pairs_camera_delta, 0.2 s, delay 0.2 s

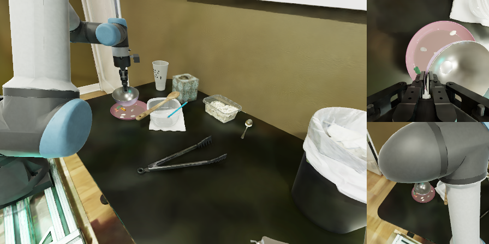R -290 -170 891, -4 87 48, 27 48 -84, 6. Camera 501, 7 -82 -57

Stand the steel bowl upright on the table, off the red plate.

position x=-57 y=+28 z=-51 rotation rx=-5.3 ry=-0.1 rz=-0.5 grip=-6
